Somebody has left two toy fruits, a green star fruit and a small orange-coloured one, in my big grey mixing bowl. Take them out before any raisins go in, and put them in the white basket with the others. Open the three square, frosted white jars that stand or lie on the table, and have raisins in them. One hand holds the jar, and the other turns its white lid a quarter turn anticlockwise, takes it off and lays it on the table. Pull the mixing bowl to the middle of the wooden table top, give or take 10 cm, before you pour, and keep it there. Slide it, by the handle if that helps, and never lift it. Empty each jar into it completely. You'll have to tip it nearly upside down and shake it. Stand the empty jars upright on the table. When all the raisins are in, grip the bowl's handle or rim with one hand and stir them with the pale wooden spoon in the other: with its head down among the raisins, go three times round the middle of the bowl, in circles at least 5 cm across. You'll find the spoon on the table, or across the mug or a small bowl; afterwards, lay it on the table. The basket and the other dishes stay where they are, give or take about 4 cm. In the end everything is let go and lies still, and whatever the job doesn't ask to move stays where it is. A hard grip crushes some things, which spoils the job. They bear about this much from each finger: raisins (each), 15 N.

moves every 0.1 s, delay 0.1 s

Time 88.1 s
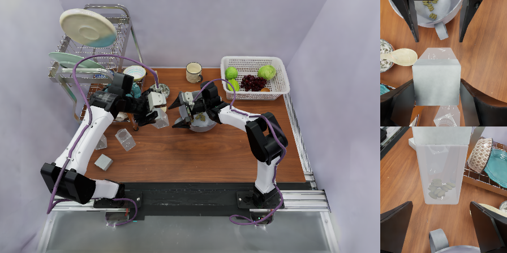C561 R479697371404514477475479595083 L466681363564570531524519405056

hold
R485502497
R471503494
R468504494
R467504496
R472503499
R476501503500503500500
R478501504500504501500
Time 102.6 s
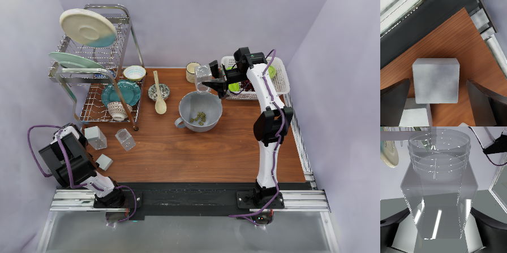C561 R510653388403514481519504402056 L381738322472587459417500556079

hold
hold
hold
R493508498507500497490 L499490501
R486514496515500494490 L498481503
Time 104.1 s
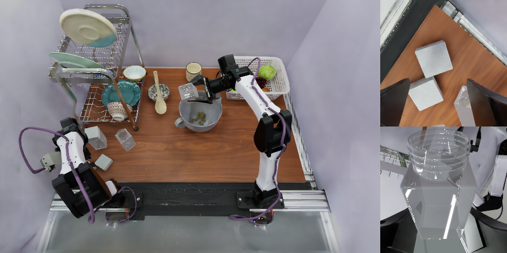C561 R496672381410541490528540413056 L384720325452586481441485579079

R478505501544502489490 L502482502495531509500
R478504503544502490490 L501483504495531509500
R478503505544502490490 L501483506495532508500
R479501507545502490490 L501484509495532508500
R479501508545502490490 L500484512496532507500
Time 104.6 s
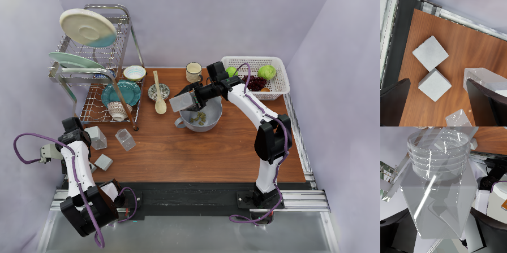C561 R488681376416554502538561431056 L387712326442582498473483595079

R479500509545502491490 L501484516497533506500
R479497510545503492490 L501483520499533505500
R479495512545503492490 L500481523500534505500
R479492514545503492490 L499479527502534505500
R478490515546503493490 L498477529503534506500
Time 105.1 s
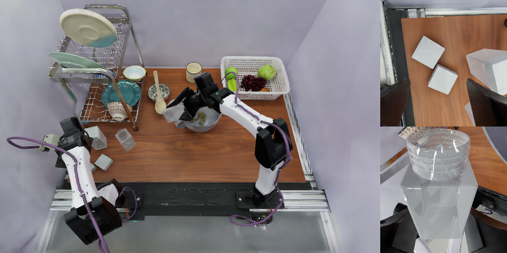C561 R480691372424562517550574456056 L388708328442581513508490599079

R478489516546503494490 L497478530504533506500
R479488516545503494490 L497478530504533506500
R478485517545503495490 L497479532505534507500
R478482518546504495490 L496479533506534507500
R478482519546504496490 L496481535506534507500
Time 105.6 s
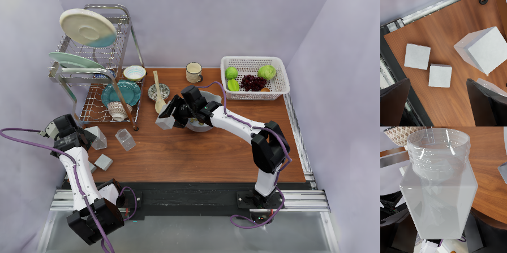C561 R473700369430563534562577485056 L389704334450581531542491590079

R479482519545504496490 L496482536507534507500
R479482520545504497490 L497483538507535508500
R479483521544505497490 L498484539508535509500
R479488521543505497490 L498485540509535510500
R479492520542505496490 L498486541510534511500
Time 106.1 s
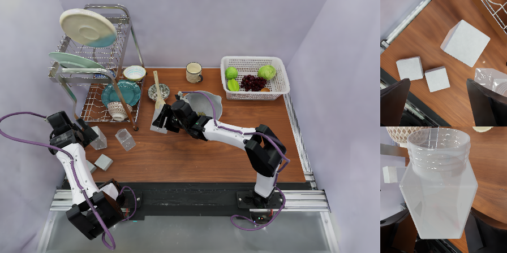C561 R466705366433553551569571517056 L390702341463580546571492570079

R481494520542505496490 L497488542510534512500
R482492519542505497490 L498490543510534512500
R483489519542506498490 L498491541510531512500
R484487518542506499490 L499491538510527511500
R485486517542506500490 L498489531511520510500
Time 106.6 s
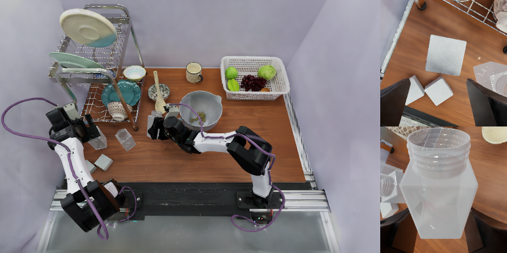C561 R459717366434541564574551544056 L391704350477578558590495543079

R487485516541506501490 L498488524510514508500
R489485516541506501490 L498487520510510506500
R491485515541506502490 L499489517508507505500
R493485514540506502490 L499490516508506504500
R496485512539506503490 L498490515508506504500
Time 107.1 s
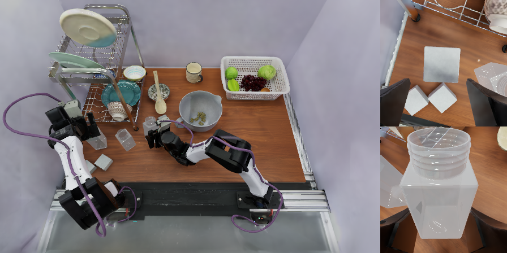C561 R454728366433522571574524562056 L390703353480576562594498533079

R499476511532506505490 L499491514507505504500
R502478510526507505490 L499493510506503503500
R503482510521508505490 L499496507504502502500
R503486509518508505490 L500498503
R503486508514508505490
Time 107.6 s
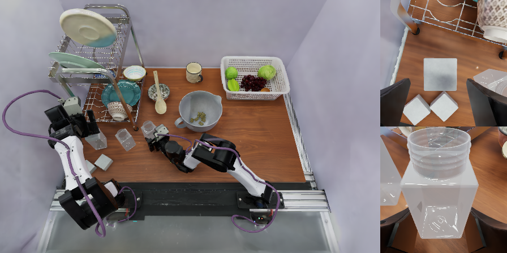C561 R452731367431503572572504569056 L390701357481571568596499528079

R503488508510508505490 L501502498
R503490508507508505490 L501503497
R503491508506508505490 L501502497
R504494507504507504490 L501501498
R504497507504507504490
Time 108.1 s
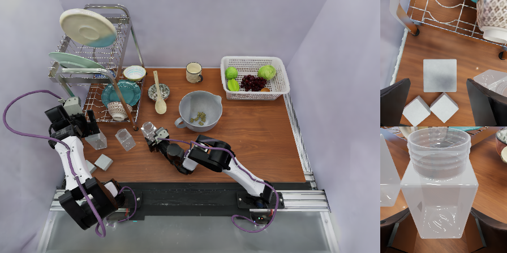C561 R452732368431496572572500569056 L390701357481570568596499528079

R504500507503507503490
R503500506503507503490 L500501498
R504500505502507502490 L500501498
R504500505501507501490
R504500505501507501490 L500501499
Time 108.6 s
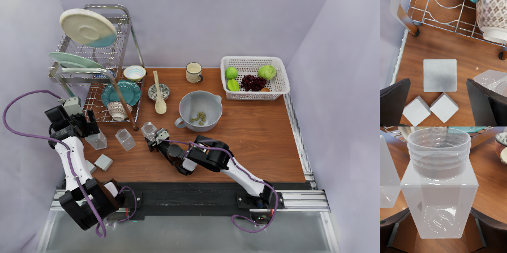C561 R452732368431493572572501569056 L390701357481570569596499528079

R505500506501507501490 L500501499
R505500506501507501490 L500501499
R505500506501507500490
R505500505501506500490
R505500505500505500490
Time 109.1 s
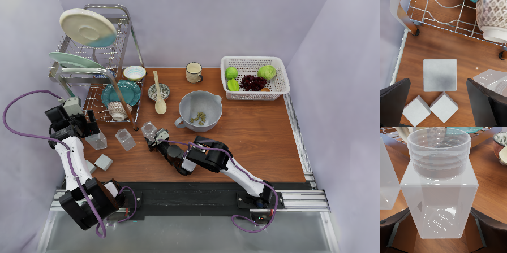C561 R452732368433492574574501567056 L390701357481570568596499528079

R504500504500504500490
R503500502
R501500501500501500528
R500500500500500500528
R499500499500499500527
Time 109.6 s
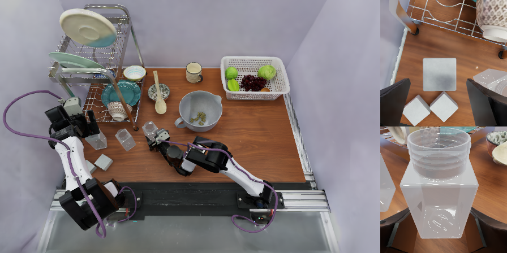C561 R453733369437492577577500564068 L390701357481571568596499528079

R497494498
R496488499502498503500
R496488498502498503500
R497488499502498503500
R497488499502498503500
R498488499501499503500
R497488499501498503500
R498489499501499503500
